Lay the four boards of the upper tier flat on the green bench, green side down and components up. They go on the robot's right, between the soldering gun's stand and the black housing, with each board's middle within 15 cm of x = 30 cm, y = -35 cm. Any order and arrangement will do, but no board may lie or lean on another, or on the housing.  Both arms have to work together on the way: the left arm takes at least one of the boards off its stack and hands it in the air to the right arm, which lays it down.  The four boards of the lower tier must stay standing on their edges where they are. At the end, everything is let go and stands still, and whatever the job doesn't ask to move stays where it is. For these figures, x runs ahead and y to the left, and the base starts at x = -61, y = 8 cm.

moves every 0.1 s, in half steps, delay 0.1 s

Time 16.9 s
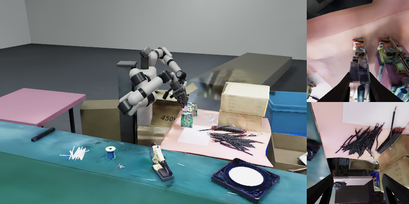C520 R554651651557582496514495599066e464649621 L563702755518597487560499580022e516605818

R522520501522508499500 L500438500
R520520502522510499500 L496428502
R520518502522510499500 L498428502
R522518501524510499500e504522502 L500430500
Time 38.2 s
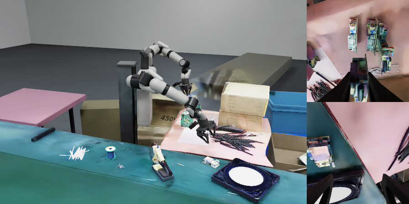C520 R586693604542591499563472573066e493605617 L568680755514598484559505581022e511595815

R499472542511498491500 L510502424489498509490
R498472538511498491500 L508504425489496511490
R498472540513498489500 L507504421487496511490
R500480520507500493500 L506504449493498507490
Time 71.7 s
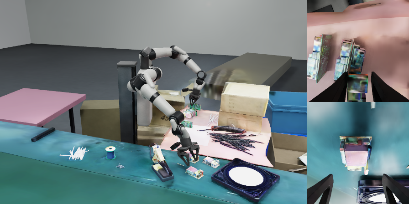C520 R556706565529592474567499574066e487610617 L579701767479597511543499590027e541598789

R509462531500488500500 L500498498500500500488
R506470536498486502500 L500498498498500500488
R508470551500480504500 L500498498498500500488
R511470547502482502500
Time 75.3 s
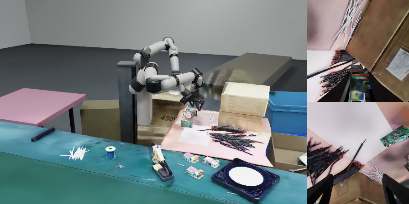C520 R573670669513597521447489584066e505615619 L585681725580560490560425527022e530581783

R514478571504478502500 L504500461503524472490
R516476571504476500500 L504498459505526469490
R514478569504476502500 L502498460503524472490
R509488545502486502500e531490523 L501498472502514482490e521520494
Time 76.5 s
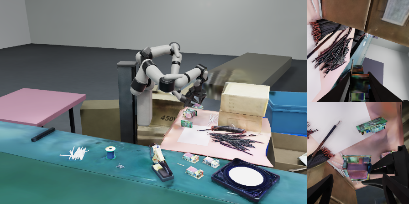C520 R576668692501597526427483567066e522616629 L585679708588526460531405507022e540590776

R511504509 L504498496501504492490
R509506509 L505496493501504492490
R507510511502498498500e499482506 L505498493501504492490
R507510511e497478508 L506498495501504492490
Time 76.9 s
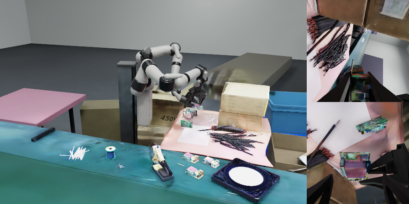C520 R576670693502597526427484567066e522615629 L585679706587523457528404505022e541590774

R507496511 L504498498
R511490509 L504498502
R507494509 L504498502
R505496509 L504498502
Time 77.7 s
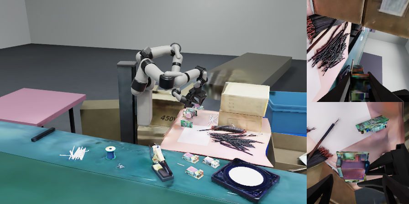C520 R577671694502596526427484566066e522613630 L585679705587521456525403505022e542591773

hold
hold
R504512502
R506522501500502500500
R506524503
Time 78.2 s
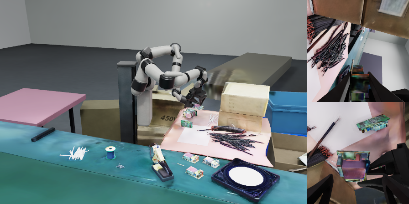C520 R578671694503596526427485566066e522613630 L585679705587521456525403505022e542591773

R502522502e501492506
R500520502e499486506
R502512500
R510504501500502498500
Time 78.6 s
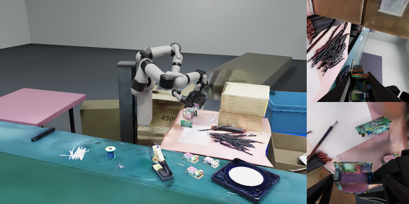C520 R578676695502596526427483567066e523613631 L585679705587521456525403505022e542591773

R504510502
R504510502
R500510502e500492504
R500506500e498488504
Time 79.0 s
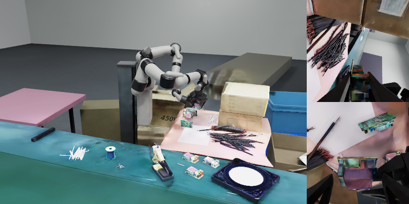C520 R579677695503596527428484567066e523613632 L585679705587521456525403505022e542591773

hold
R504494500
hold
R502498500500500500494
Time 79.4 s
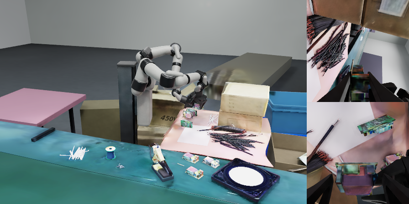C520 R578678695502596526428483567066e523612632 L585679705587521456525403505022e542591773

R502498500500500500494
R502498500500500500489
R500500500500500500489
R500500500500500500489
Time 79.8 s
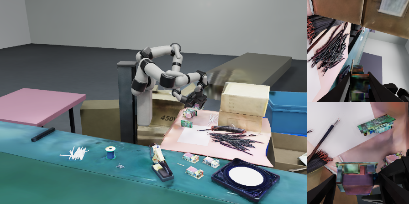C520 R579678695502596526428483567055e523612632 L585679705587521456525403505022e542591773

R500500500500500500489
R498500500500500500489
R498498500500500500494
R500500500500500500494
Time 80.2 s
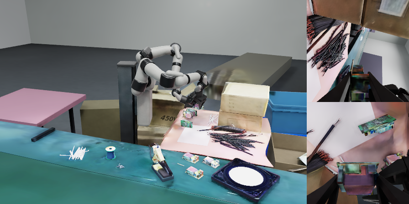C520 R579678695502596526428484567049e523612632 L585679705587521456525403505022e542591773

R500500498500502500494
R500500500500500500505
hold
hold
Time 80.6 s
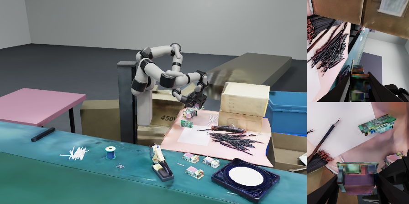C520 R579678695503596526428484568049e523612632 L586679705587520456525403505022e542591773

L498500500500498500523
L498500500500500500523
L494500503500500502518
L492500503
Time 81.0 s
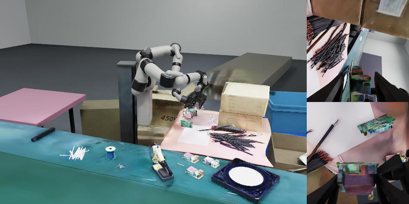C520 R579678695502596527428483567049e523612632 L586679706588520456524403504042e541591774

L472494515
Re496486504 L449486526
R499506470498512498500e477480491 L455480527
R497510438496524496500 L476478521
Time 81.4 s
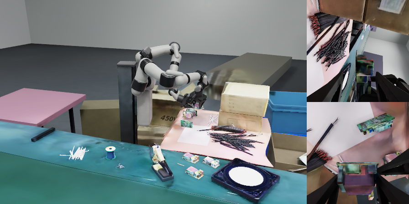C520 R579678695503596527429483568049e522611632 L578678708587522455526404504044e539589775

R494514426496526496500 L486480516
R490516427496526496500 L489480513e478476498
R492514430498526496500 L487480509e475474497
R492514430498526496500 L489480507
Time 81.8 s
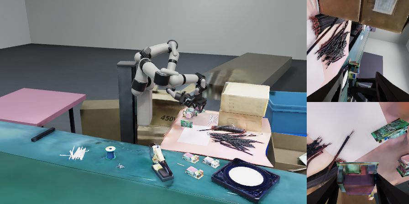C520 R579680682510597524441487580049e514607628 L575675711587521456525403503044e536585777

R492514430498526496500 L492490505
R488518431498528498500 L499496506
R491518433496526498500e460502482
R490518431496526498500e460504482
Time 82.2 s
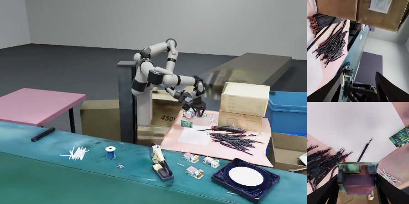C520 R578683668517597519456491589049e505605625 L574673711587521456524403503044e534583777

R486522429498528498500
R487520433500526498500
R489518433498526498500
R486522429498528498500 Le497494490
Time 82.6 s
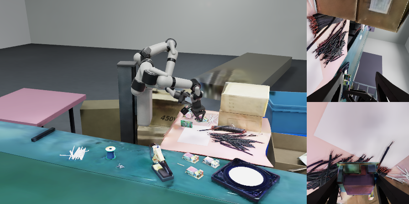C520 R577685655523596514471493596049e498605622 L574673711587521456525403504044e533583777

R486520431498526498500 Le497492488
R488520427498528498500
R490520427498528498500
R486522431498526498500
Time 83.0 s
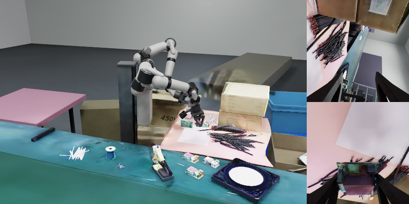C520 R576688643527596508488495599049e492603621 L574673712588521457525403504044e533582776

R484522431498526498500
R486522429498528498500
R486520429498528498500e483506492
R484520429498528498500e483506492
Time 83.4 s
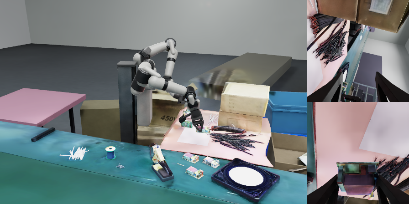C520 R575691629531595501506497600049e489603621 L574673712588521456525403504044e533582776

R482524428498528500500
R481524434498526500500
R486520429498528498500
R488518429498528498500
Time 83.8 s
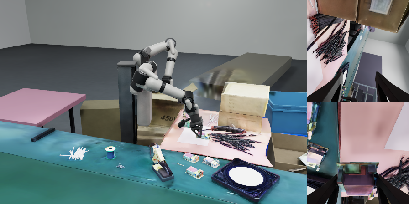C520 R574694616532594494523498597049e487604620 L574673712588521456525403504044e533582776

R486520431496526498500
R486520431498526498500
R486520429498528498500
R484522431498526498500
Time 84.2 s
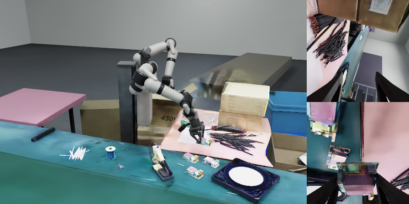C520 R572697602532594487540499592049e486605620 L574673712588521456525403504044e533582776

R489518435498526496500
R490516429498528496500
R490516433496526498500
R491526439498524498500
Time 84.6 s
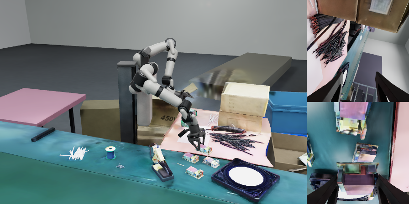C520 R570700588531593479556500583049e487606619 L574673712588521456525403504044e533582776

R494536442500524496500
R493534455500518498500
R493540477500510500500
R501544490500506498500
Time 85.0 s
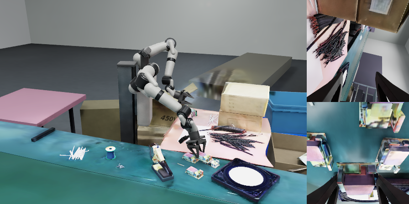C520 R568705577529592473567500574049e490610618 L574673712588521456525403504044e533582776

R499546494e507530489
R498540496502504500500e503528490
R487532495
R481528492
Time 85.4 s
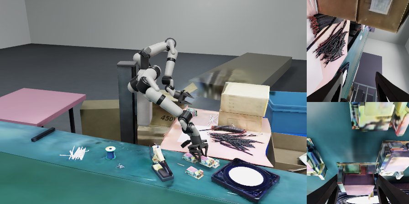C520 R571712577531591473569498573049e492615617 L574673712588521456525403504044e533582776

R489522493
R497516494
R498518500
R500516502
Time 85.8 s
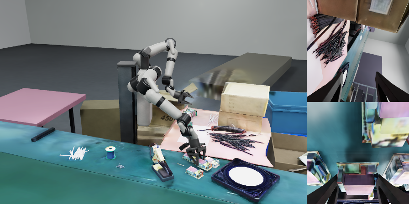C520 R568715575529592473570499572049e492617616 L574673712588521456525403504044e533582776

R498516498
R498514498
R498514498
R500508500
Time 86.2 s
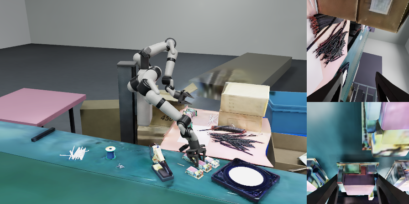C520 R568718576529592473570499572049e493618616 L574673712588521456525403504044e533582776

R500504498
hold
hold
R500502500498500500519
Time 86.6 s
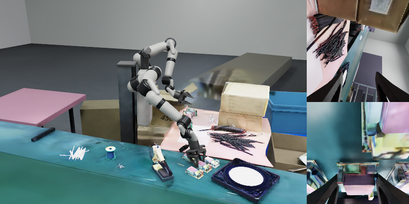C520 R568718576529592473570499572049e493619616 L574673712588521456525403504044e533582776

R500502500500500500519
R498502500500500500513
R498504502
hold
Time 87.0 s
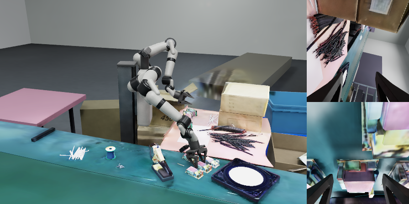C520 R569718575529591472570499571066e493618616 L574673712588521456525403504044e533582776

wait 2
R500456500
R500410500
R489378505
R480368504
R464380520
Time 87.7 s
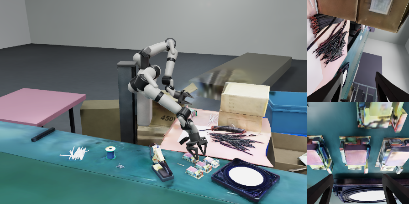C520 R568703577530591473569499572066e488610618 L574673712588521456525403504044e533582776

R451394526
R465436514
R484472498
R492500499
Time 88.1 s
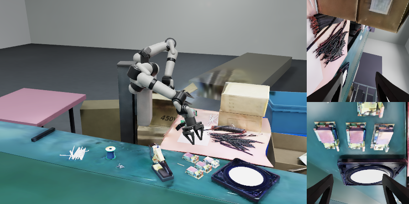C520 R563685581531591472569499572066e479598622 L574673712588521456525403504044e533582776

R492504501
R492504501
R492504501
R492504501
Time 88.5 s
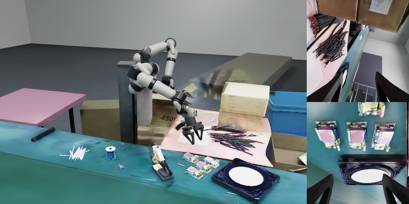C520 R563685581531591472569499572066e479598622 L574673712588521456525403504044e533582776

R496502500
hold
hold
hold
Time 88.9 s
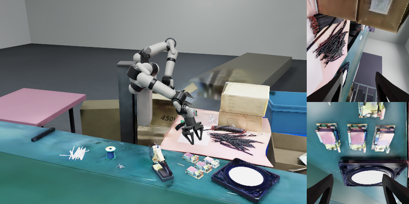C520 R562686581530591472570499572066e479598622 L574673712588521456525403504044e533582776

hold
hold
hold
hold
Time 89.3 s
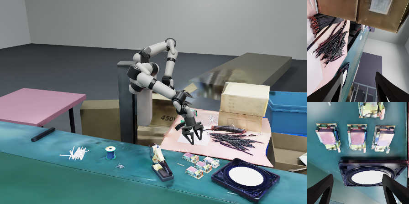C520 R562686581530591472570499572066e479598622 L574673712588521456525403504044e533582776

hold
hold
hold
hold
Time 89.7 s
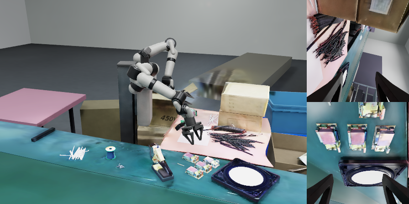C520 R562686581530591472570499572066e479598622 L574673712588521456525403504044e533582776

hold
hold
hold
hold
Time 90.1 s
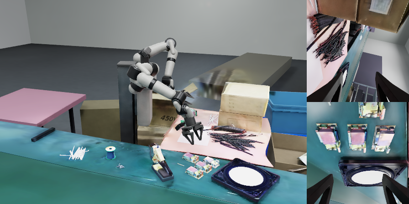C520 R562686581530591472570499572066e479598622 L574673712588521456525403504044e533582776

done
